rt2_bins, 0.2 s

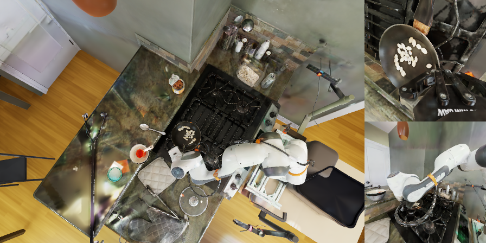R 587 268 99, 15 -41 -90, -28 85 -44, 4. Camera 520 386 1540, 12 -19 -97, -85 -53 0

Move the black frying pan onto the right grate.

0 128 128 136 128 128 128 255
